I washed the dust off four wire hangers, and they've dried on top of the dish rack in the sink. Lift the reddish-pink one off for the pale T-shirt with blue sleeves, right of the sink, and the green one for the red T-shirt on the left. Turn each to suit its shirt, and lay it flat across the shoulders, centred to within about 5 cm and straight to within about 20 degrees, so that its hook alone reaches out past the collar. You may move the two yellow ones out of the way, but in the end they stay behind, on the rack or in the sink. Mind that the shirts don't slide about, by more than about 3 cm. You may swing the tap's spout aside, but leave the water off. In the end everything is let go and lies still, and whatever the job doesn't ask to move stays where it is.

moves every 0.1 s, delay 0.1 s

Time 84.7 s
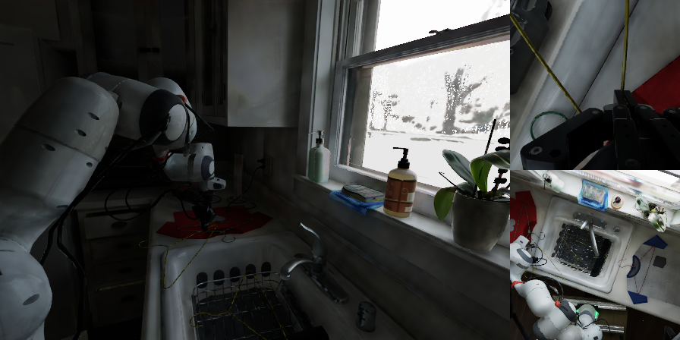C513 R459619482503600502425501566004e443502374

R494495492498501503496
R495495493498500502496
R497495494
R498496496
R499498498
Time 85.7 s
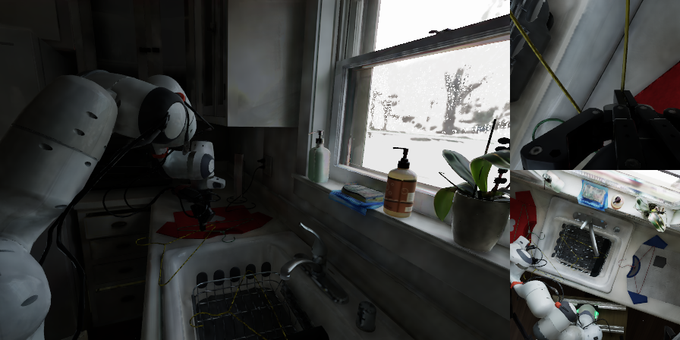C513 R457618480500600499425501566004e443501373

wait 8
R501501502
hold
R505501497
R509501492
R521501478499498498496
R531500466497496497496
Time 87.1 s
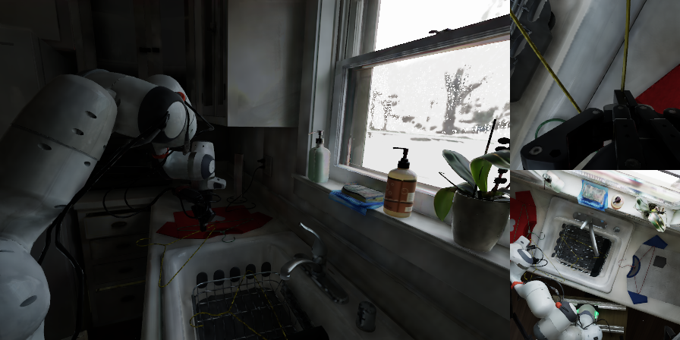C513 R458618479500600499425501566004e444501372

R542498449496490496496
R549497438495486495496
R553497431495478494496
R555498428494472494496
R554500437494469495496
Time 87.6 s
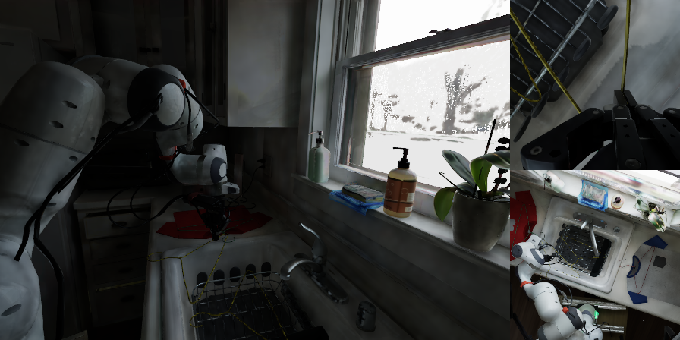C513 R475619460503600494416506554004e446495364

R554503447494468496496
R546516463495471497496
R539529474496475497496
R525542486497482498496
R515551496498488499496
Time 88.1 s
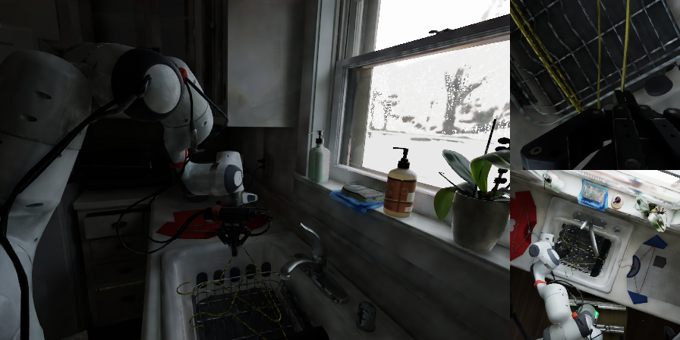C513 R494624440510599490403512519004e449493357

R507549503499493500496
R505543507500496500496
R505532509
R505522510
R506516511
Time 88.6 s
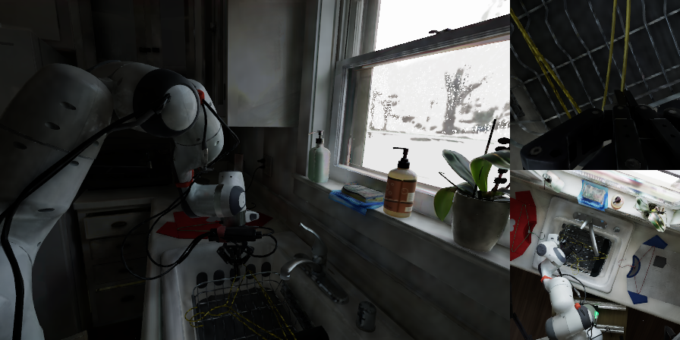C513 R494638438508599490401510514004e454498360

R506513511
R506512512
R507512512
R507510512
R507508512500501497496
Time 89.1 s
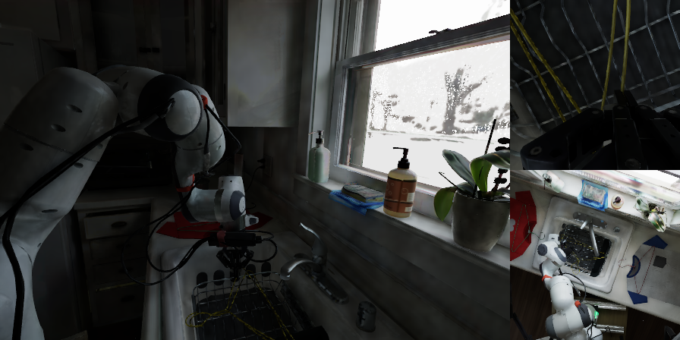C513 R494641438508599490401510512004e455499361

R507506512500501497496
R507505511500501497496
R507505511500501497496
R507505511500501497496
R505505510
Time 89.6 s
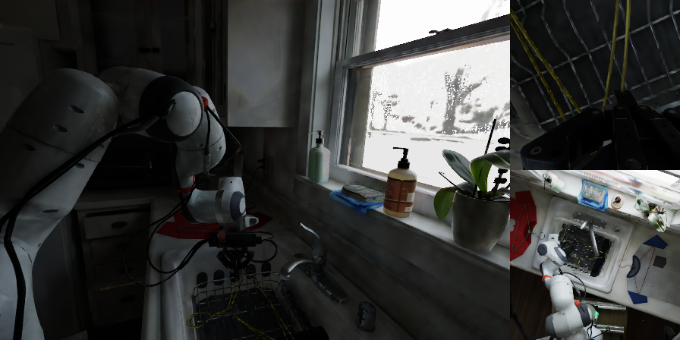C513 R494641438510599490401511512004e456500362

R503505508
R502503504
hold
R501499498
R500498498
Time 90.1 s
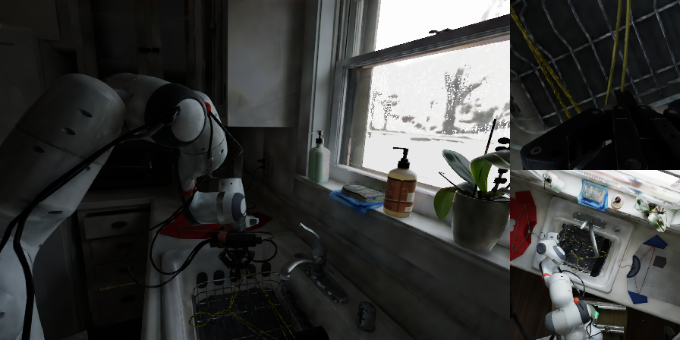C513 R496643441511599490402512513004e456502364

R499498498
R499498498
R499498498
R499498498
R499498498
R499498498
R499498498
R499498498
R499498498
R499498498
R499498498
R499498498
R498499499
R498500499
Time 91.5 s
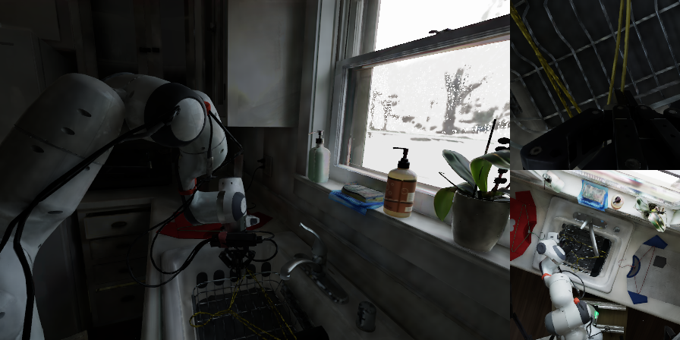C513 R496642441511599490402513513004e456502364

R498500498
R499500498
hold
hold
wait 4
R501500500500500500516
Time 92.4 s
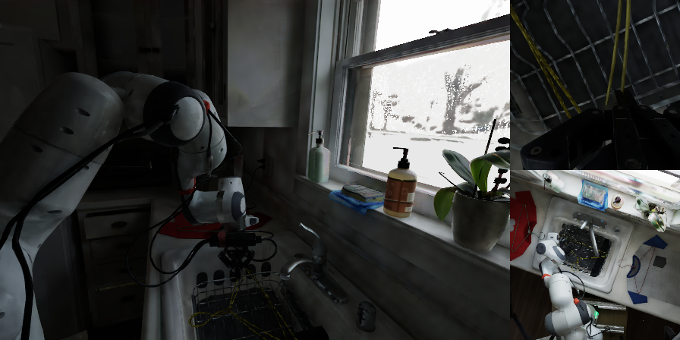C513 R495642441511599490402513513004e456501364

R500500500500500500516
R500500501500500500515
R500499501500500500505
R500494501
R500488501
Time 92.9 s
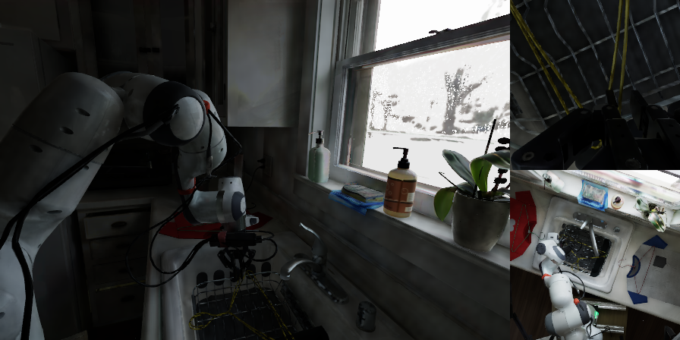C513 R496642441511599490402513513020e456501363

R500469500
R499452499
R498436499500500501540
R497427498500499501540
R496433496500499502540
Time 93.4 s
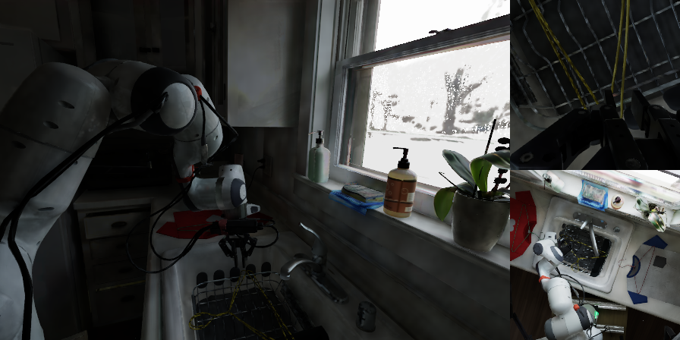C513 R497626442512599490402514514032e451495359

R495443495500499502540
R495462495500499502540
R495477497500499502537
R495490498500499503528
R496498500500499503520
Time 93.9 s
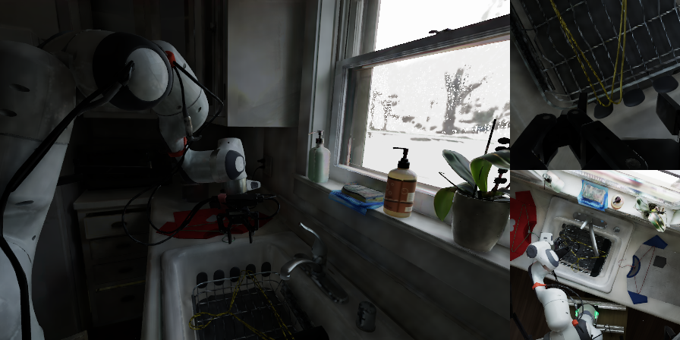C513 R497610441513599490402515514072e444488353

R497501500500499503511
R497502501
R497501502
R497501502
R498501502
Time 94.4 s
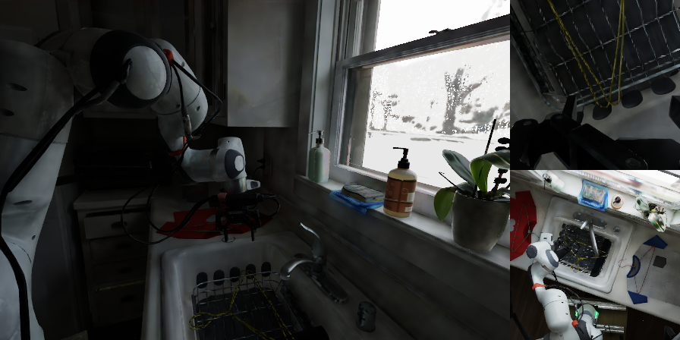C513 R496610440512599490402513513087e444488352

R499500502
hold
R500500502
R501500502
R501500502
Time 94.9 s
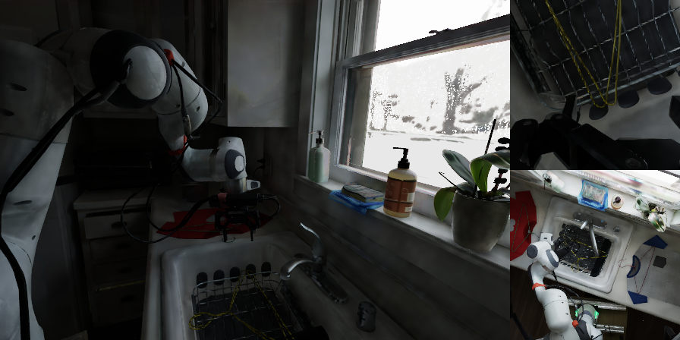C513 R495610440511599490402512513087e444488352

R501500502
R501500502
R501500502
R501500502
hold
hold
R500502501
R500502501
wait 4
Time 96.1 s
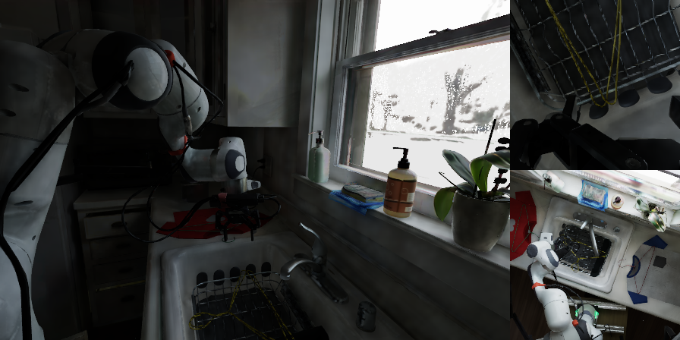C513 R495610441511599490402512513087e444488352

hold
hold
hold
hold
hold
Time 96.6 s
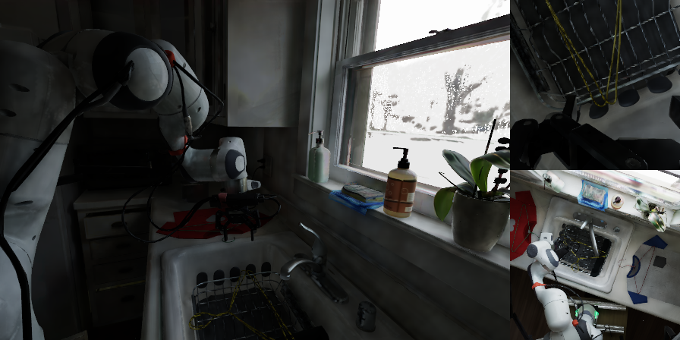C513 R496610441511599490402512513087e445488352

hold
hold
hold
hold
hold
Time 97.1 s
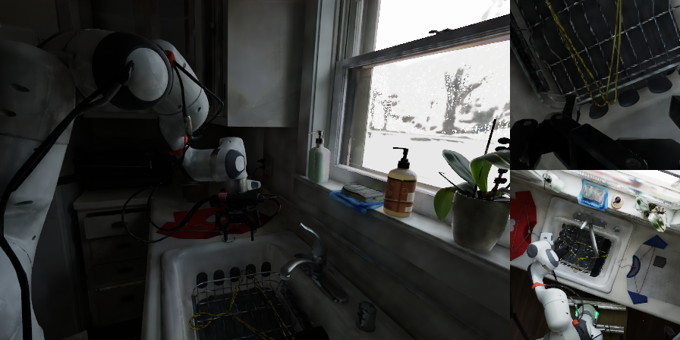C513 R496610441511599490402512513087e445488352

done
